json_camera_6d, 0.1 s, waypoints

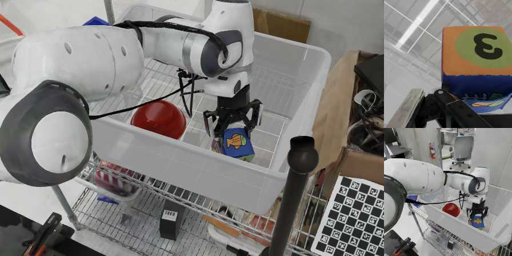R 102 34 965, 7 83 55, 95 -23 23, 68. Camera 907, 0 -60 -80
{"arm": {"position": [0.102, 0.034, 0.965], "rotation": [-0.317, -0.509, 0.800, 0.946, -0.228, 0.230], "gripper": 0.068}}

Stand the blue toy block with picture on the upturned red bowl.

{"arm": {"position": [0.038, -0.033, 0.939], "rotation": [-0.483, -0.802, 0.352, 0.850, -0.331, 0.411], "gripper": 0.028}}
